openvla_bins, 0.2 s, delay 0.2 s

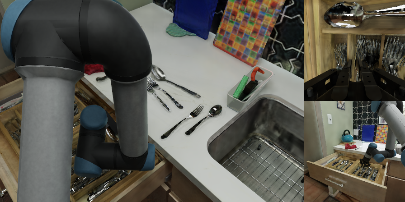R -215 170 1036, -17 43 88, 64 73 -24, 12. Camera 716, 0 -71 -70

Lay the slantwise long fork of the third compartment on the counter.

128 129 129 128 128 128 37
